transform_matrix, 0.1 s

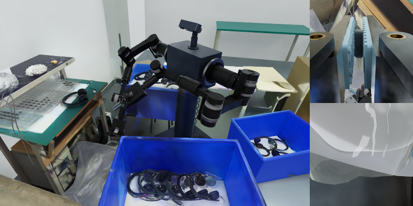R 552 -167 -278, 45 18 -88, 70 -69 21, 78. L 535 -66 113, 78 -27 -56, -3 -91 40, 6. Camera 852 823 775, -47 -68 -56, -83 56 0
right matrix: 0.564 0.695 0.445 0.552 0.705 -0.686 0.177 -0.167 0.429 0.214 -0.878 -0.278; gripper: 0.078
left matrix: 0.619 -0.033 0.785 0.535 0.299 -0.914 -0.274 -0.066 0.726 0.405 -0.556 0.113; gripper: 0.006

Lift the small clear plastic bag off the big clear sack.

right matrix: 0.565 0.695 0.445 0.552 0.706 -0.686 0.176 -0.167 0.428 0.214 -0.878 -0.278; gripper: 0.063
left matrix: 0.618 -0.032 0.785 0.536 0.301 -0.914 -0.274 -0.065 0.726 0.406 -0.555 0.114; gripper: 0.000
